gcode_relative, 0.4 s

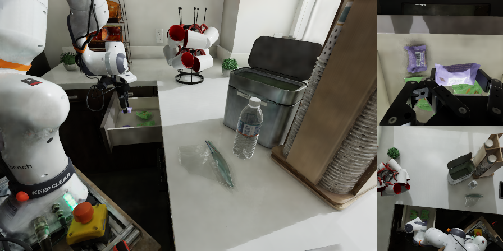R 471 309 -77, 0 0 -100, 68 73 0, 73. Camera -58 -498 411, 68 49 -54, 60 -80 2

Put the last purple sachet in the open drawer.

G91 G1 X0.1 Y0.3 Z-37.9 A0.0 B0.0 C0.0 S32.8
